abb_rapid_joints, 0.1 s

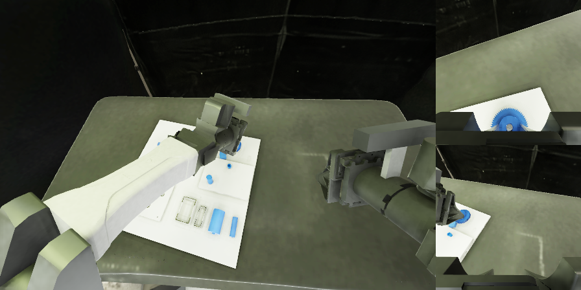R joints -3 67 53 -24 -9 -7, 332 -248 161, 78 11 -62, 15 -99 0, 48. L joints -30 127 97 -12 0 0, 493 -38 49, 64 -37 -67, -51 -86 0, 29. Camera 189 -28 543, 51 5 -86, 1 -100 -5
T_ROB_R: MoveAbsJ [-3.2,67.4,52.7,-24.2,-9.1,-7.4], vmax, fine, tool0;
T_ROB_R: g_MoveTo 48.2;
T_ROB_L: MoveAbsJ [-30.4,127.0,96.6,-11.7,0.0,0.1], vmax, fine, tool0;
T_ROB_L: g_MoveTo 29.2;

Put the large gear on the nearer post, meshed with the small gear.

T_ROB_R: g_MoveTo 49.9;
T_ROB_L: MoveAbsJ [-25.5,117.9,92.5,-13.1,-0.1,0.6], vmax, fine, tool0;
T_ROB_L: g_MoveTo 0.0;
